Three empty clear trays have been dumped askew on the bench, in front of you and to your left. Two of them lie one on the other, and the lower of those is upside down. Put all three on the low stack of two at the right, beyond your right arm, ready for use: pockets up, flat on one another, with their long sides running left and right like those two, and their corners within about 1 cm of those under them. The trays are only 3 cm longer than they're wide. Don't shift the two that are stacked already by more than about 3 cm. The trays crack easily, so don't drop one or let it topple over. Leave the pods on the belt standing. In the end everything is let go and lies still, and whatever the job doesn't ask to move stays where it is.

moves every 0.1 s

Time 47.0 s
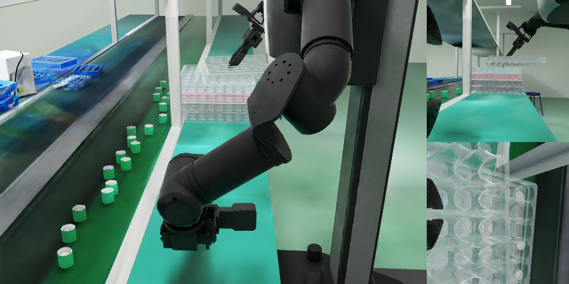C523 R515606679441580495492500600011e615553629 L490621488510500599500600500065e532559420

R488496521500511502490
R492498515500508501490
R493497510501505501490
R496498505
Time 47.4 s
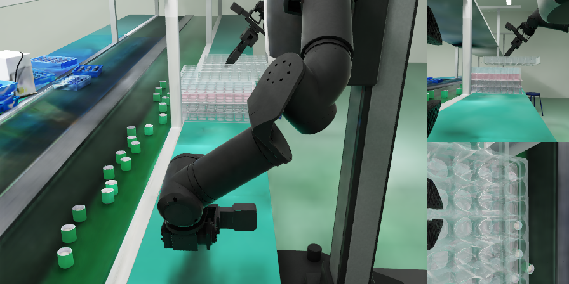C523 R511605686440580503505500600011e611557630 L491622488510500599500600500065e532558420

R498498501
hold
hold
R489500512
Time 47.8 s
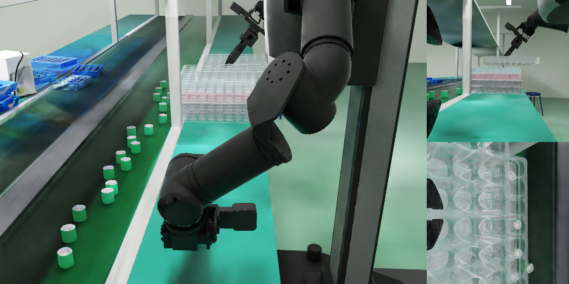C523 R511605686439580503505500600011e609557632 L491621488510500599500600500065e532558420

R479500523
R480500522
R477501519
R474502517500500501490
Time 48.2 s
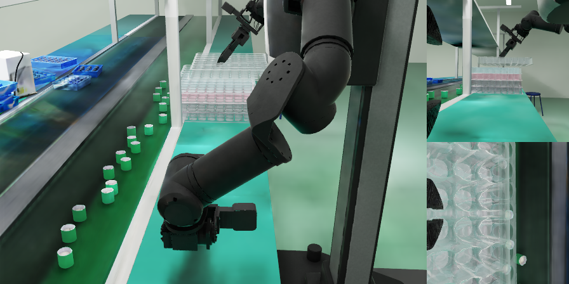C523 R502606695439579503505500600011e602557639 L491621488510500599500600500065e532558420

R477500513
R480502508
R481502505
R484502503
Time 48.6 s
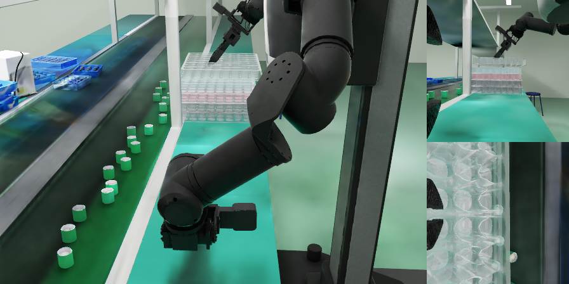C523 R494607698439579503505500600011e596557644 L491621488510500599500600500065e532558420

R487502503
R493502502
R495503500
R495505500
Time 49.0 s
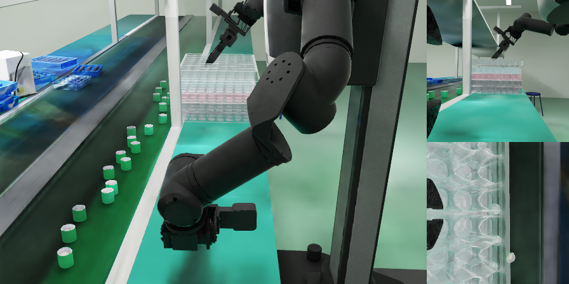C523 R492608699439579503505500600011e593557645 L491621488510500599500600500065e532558420

R494505500
R495503501
R497504501
R498506501
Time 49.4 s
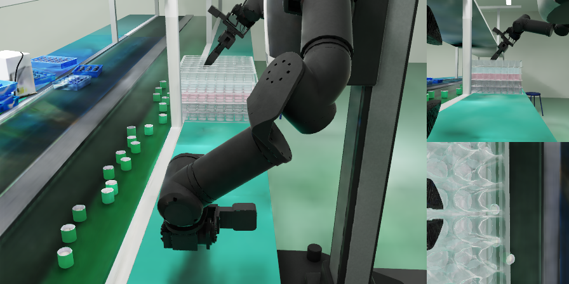C523 R490610699439579503505500600011e592558646 L491621488510500599500600500065e532558420

R499505500
R500502500500501500514
R500501500500501500505
hold
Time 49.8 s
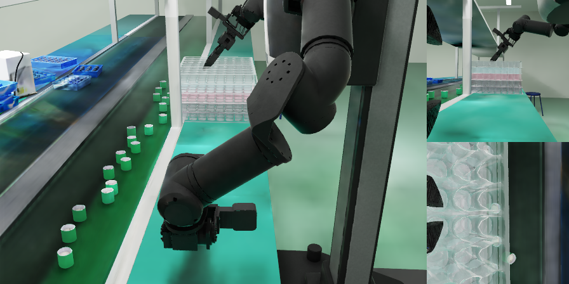C523 R490611699439579504506500600017e592558645 L491621488510500599500600500065e532558420

hold
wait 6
R507491500
R515481500
R519476500
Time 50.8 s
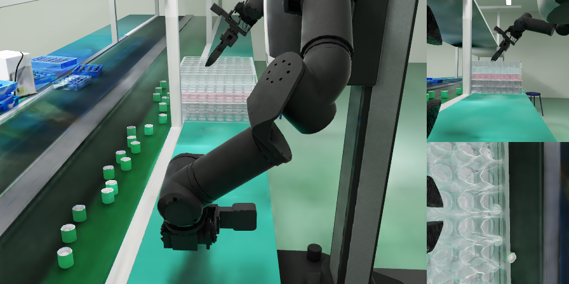C523 R494606698439579504506500600016e595557645 L491621488510500599500600500065e532558420

R519476499
R524476492
R529476486
R525482485
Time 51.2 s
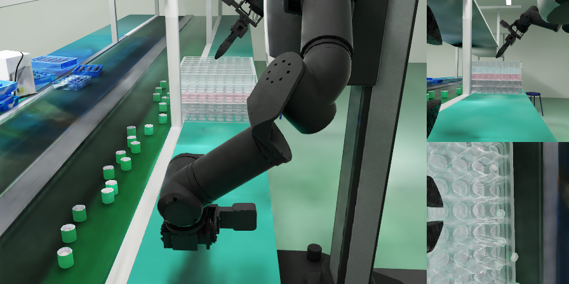C523 R503597694439579504506500600016e602555641 L491621488510500599500600500065e532558420

R518488489
R513491490
R511493492
R508494494
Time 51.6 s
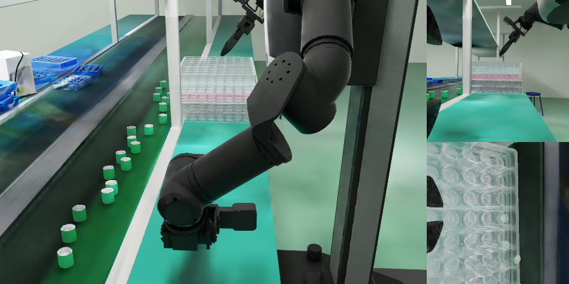C523 R508594690439579504506500600016e607554637 L491621488510500599500600500065e532558420

R507496495
R506496496
R506497496
R506496496
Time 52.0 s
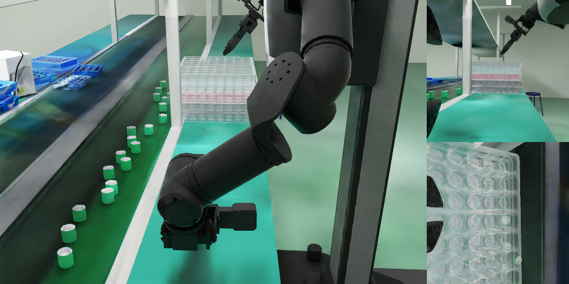C523 R511593688439579504506500600016e609554635 L491621488510500599500600500065e532558420

R506496496
R503497498
R501499499
hold
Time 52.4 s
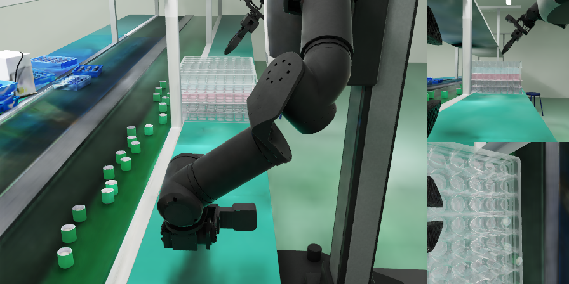C523 R511592687439579504506500600016e609554635 L491621488510500599500600500065e532558420

hold
hold
hold
hold
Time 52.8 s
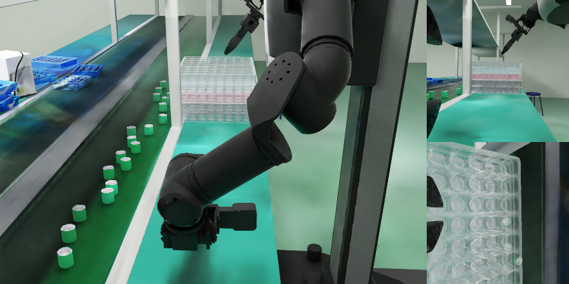C523 R511592687439579504506500600016e609554635 L491621488510500599500600500065e532558420

hold
hold
hold
hold
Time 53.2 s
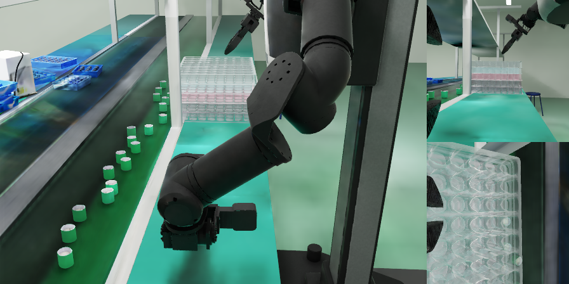C523 R512592687439579504506500600016e609554635 L491621488510500599500600500065e532558420

hold
hold
hold
hold
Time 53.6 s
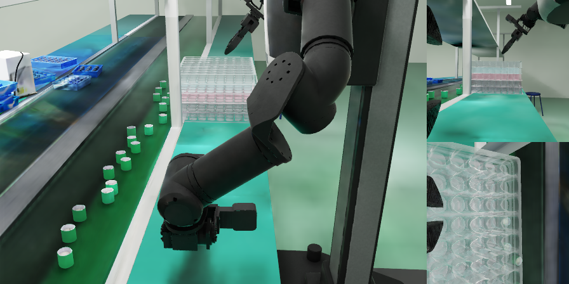C523 R512592687439579504506500600016e609554635 L491621488510500599500600500065e532558420

done
